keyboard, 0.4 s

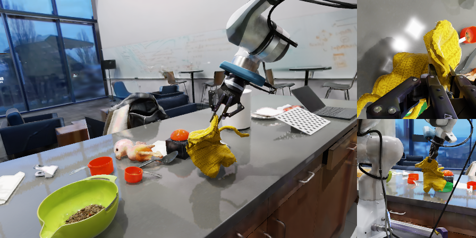R 111 199 691, -51 84 -16, -84 -45 31, 18. Camera 404, -2 26 97, 100 6 0

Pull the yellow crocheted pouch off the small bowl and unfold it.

> a25 r58 s15 k12 q4 l7 x18
